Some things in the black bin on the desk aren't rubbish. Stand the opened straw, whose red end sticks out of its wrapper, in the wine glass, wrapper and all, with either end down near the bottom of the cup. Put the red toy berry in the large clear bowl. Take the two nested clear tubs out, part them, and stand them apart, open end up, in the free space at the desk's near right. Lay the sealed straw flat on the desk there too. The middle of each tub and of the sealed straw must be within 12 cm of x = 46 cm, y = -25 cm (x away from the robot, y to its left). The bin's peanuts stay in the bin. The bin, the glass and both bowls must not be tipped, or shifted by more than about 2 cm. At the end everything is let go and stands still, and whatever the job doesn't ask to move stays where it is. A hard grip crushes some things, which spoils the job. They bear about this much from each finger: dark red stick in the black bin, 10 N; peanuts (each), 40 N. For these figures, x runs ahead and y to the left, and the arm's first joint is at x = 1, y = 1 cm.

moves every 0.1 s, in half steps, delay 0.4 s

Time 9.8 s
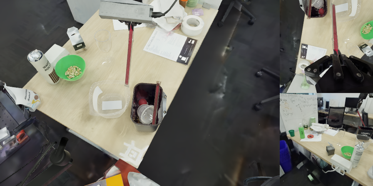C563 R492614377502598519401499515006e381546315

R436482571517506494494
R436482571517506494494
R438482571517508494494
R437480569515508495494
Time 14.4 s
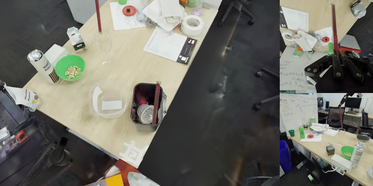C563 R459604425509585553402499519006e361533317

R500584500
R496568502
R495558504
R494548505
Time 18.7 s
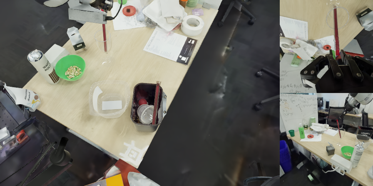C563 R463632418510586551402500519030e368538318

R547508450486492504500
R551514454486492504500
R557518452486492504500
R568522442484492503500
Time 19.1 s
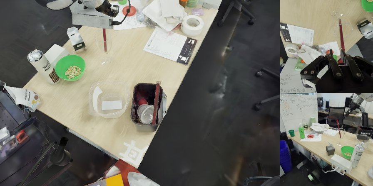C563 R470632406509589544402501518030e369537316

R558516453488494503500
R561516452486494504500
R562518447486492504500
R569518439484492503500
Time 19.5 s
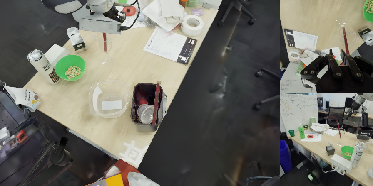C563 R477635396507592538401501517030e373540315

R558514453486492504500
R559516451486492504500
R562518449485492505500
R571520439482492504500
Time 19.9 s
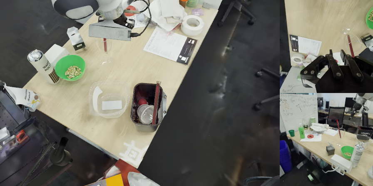C563 R484637389506594533401501516030e377542315

R560516453486494504500
R561520450488494503500
R563522446486492502500
R570526437484492503500
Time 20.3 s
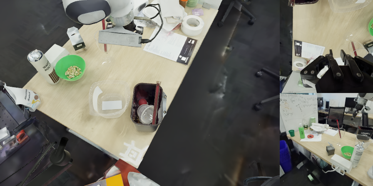C563 R491640381505596527401501514030e382547315

R557520452486494504500
R559524451488494503500
R562528447488494503500
R567532440486492502500
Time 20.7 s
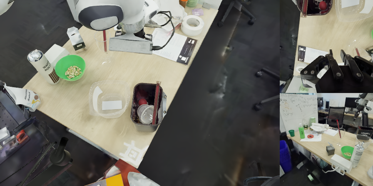C563 R500643371504598521401501513030e388553315

R555526452488494503500
R557530452490494502500
R555534452490494502500
R554534451490494502500
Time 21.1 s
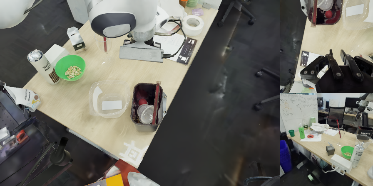C563 R507647363502599516401501512030e393559315

R550532455492494502500
R539522469494494501500
R530520475494494501500
R526516479494494501500
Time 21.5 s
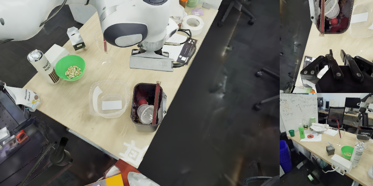C563 R514652356502599513401500511030e398567314

R522516481495496503500
R519514480495496503500
R519514480496496502500
R518514481496496500500
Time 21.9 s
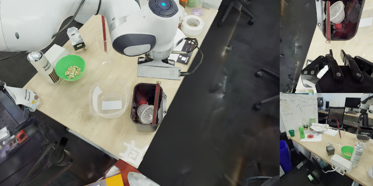C563 R518655353502599512401500511030e401573313

R516512482496494500500
R514512483495494503500
R511508486495496503500
R510506489496496502500
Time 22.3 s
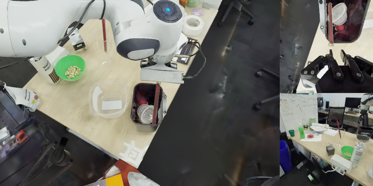C563 R520657351502599512401500511030e403576313

R507504492496496500500
R504502494496496500500
R502500495496496500500
R502498495496496500500
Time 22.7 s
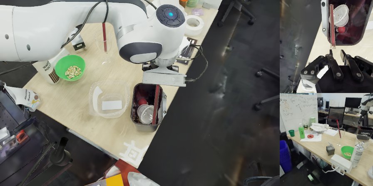C563 R521659349501599512401500511030e404579312

R502500495496496502500
hold
hold
hold
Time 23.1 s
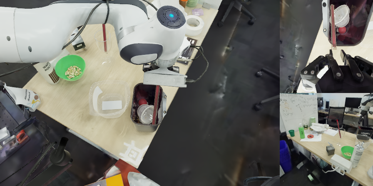C563 R522659349501599512401500510030e404580312

hold
hold
hold
hold
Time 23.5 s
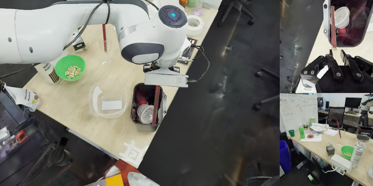C563 R522659348501599511400500509030e404581313

hold
hold
hold
R497518499
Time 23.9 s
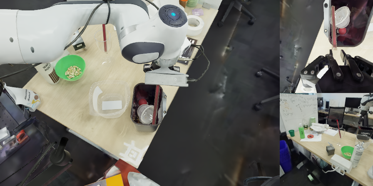C563 R522660349501599510400500509030e405583313

R497536499
R497548499
R500554500500502500500
R503544501
R505534502
R505518502
R505508502
R505504502
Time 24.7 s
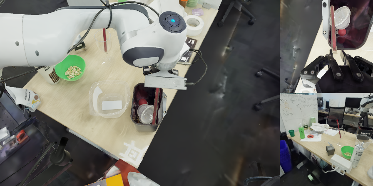C563 R521666348499600510400498509030e405585313

R505502502
R505502502
R505502502
R503504501501502497479
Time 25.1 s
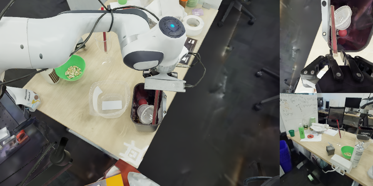C563 R521668348499600510400498509030e406586313

R498504501501502497479
R496502502500502500482
R494498501500502500493
R492492502
R494492501
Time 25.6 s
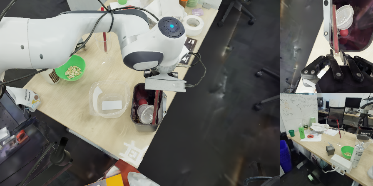C563 R522668348501599510400500509016e406586313

R494494501
R496496502
hold
hold
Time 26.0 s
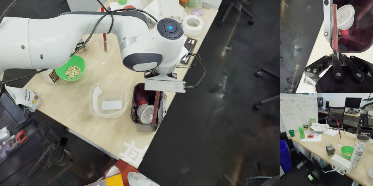C563 R522669348501599510400500510008e405585313

hold
R501488482
R499476461
R496462440496500502500
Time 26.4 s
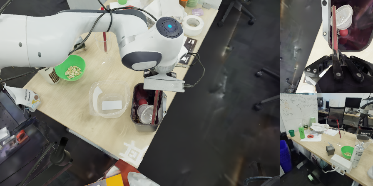C563 R521668348501599510401500510008e405583313

R492456425494498501500
R487456416490496502500
R481460412486494504500
R477468412484494503500
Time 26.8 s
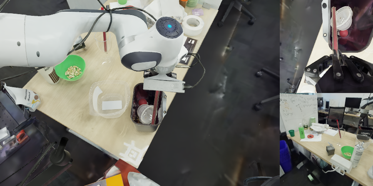C563 R522666345502600509401501512008e404581312

R475474412482494504500
R474482411482492504500
R477486412482492504500
R478474413484492503500
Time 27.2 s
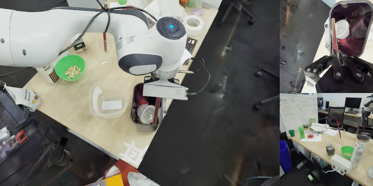C563 R521659331503600502401502513008e402573309

R478460415488494503500
R481418440496492502500
R483382464503492501500
R481354482505492502500
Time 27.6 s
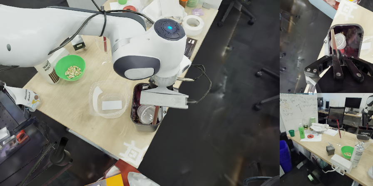C563 R519657319502600494401502513008e400568307

R480342494508492503500
R482340499511492504500
R487344501514492502500
R495366504514492502500
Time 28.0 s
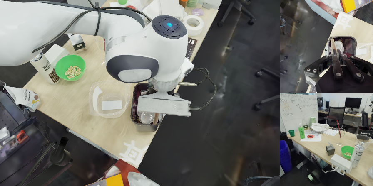C563 R518643311503600492401504513008e397561305

R501386506514492502500
R504430509512492503500
R510468511510492502500
R512494512508492503500
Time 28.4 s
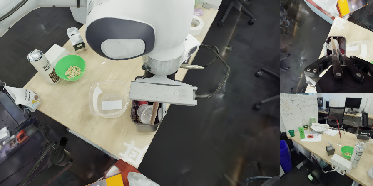C563 R514617309503600495401503513008e393555303

R513504514508492503500
R513506514508492503500
R515504513508492503500
R518500509506494499500
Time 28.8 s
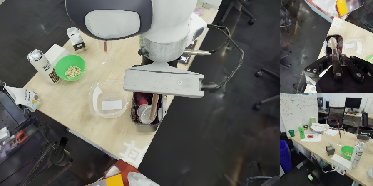C563 R513610309503600497401503513008e392554302

R520490506505496496500
R520476504502498495500
R515466504501498493500
R509468505499500494500
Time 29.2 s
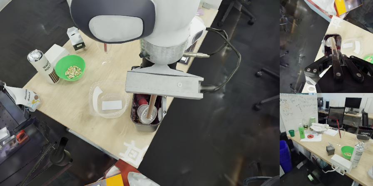C563 R512613310499600499401499511008e394556301

R503480503
R498494501
hold
R496504500
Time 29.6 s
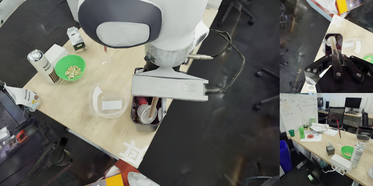C563 R515611310501600500400501510008e395559301

R496504500
R496504500
R496504500
R496502500
R497502499
hold
R498498496
R498498496
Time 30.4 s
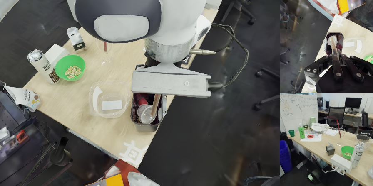C563 R515610311502600500400502510008e395559301

R498496496
R483476497500514500500
R468452497500526500500
R445440501500538500500
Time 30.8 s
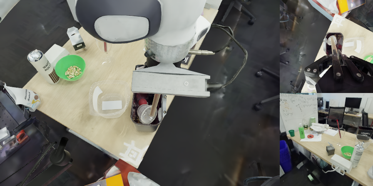C563 R515611311501600500400501510008e395558301

R425434504500546500500
R404454507501552502500
R393474508501554502500
R418494505503538501500
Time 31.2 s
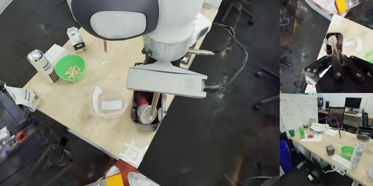C563 R512605311502600500403502523008e391553301

R418518503502538499500
R419536502502540499500
R433536502499534498500
R438550504499536498500
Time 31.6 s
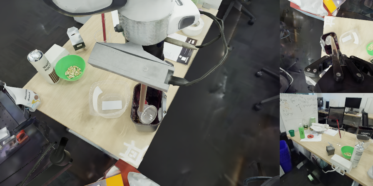C563 R500600312500600500411501546008e381543302

R444562504498540496500
R461552501498532496500
R471562500498532496500
R482570499498536496500
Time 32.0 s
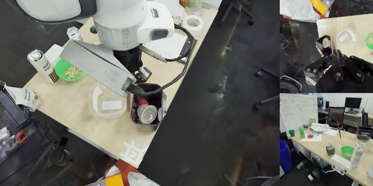C563 R490606312499600500422499563008e371536301

R488568499498534496500
R496576500498534496500
R501580502497534495500
R506580504497534495500
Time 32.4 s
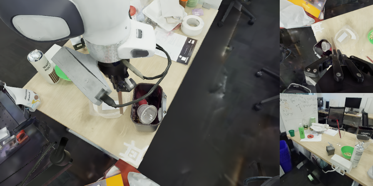C563 R485615313499600501434499575008e368533301

R511584504498536496500
R515590504498536496500
R520588504498536496500
R520592506500534496500
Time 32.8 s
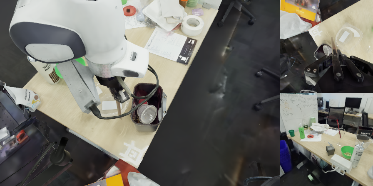C563 R483628312499600500449499586008e367533302

R521594508501534497500
R521572508501526497500
R524564509501520497500
R524558509503516497500
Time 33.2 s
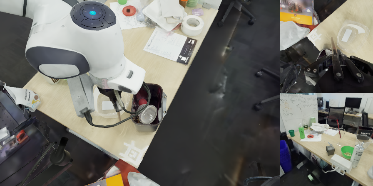C563 R482641312499600499465500594008e370535303

R508550507503510497500
R492544506503506497500
R465532501
R443520500
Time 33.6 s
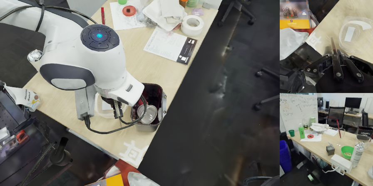C563 R482653311498600499478501597008e373537304

R423514496
R412510495
R410514491
R411518488
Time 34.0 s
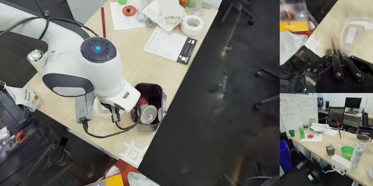C563 R477659311498600499479501598008e373537304

R414526489499502494500
R419530491499502494500
R425536495499504494500
R428540498499506494500
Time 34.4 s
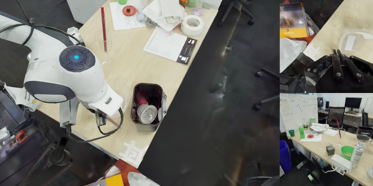C563 R462664309497600500481499598008e366532302

R436546501497508495500
R443552505497508495500
R450556510497510495500
R456560514499510494500
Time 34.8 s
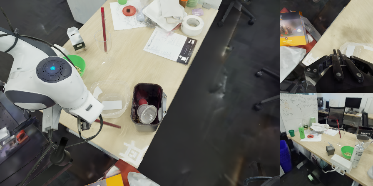C563 R448672307498600500484499599008e361530301

R465568519500512496500
R473576522500512496500
R481586526501514497500
R491590528501512497500
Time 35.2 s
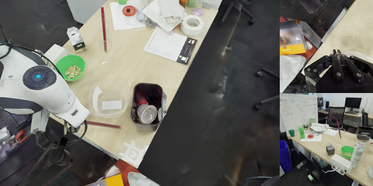C563 R438680308498600500489500599008e361530302

R503570525501508497500
R512564521501506497500
R517558517500506496500
R518554516501506497500
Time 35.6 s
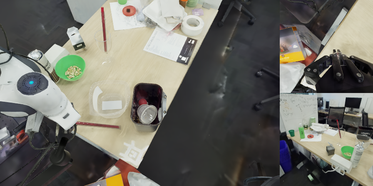C563 R430691310498600500495500600008e365533305

R520546515501506497500
R522542514
R528536513
R531534514
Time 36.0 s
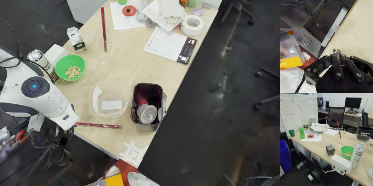C563 R427700312498600499498501600008e372537308

R531532514
R532530516
R532530516
R532530516
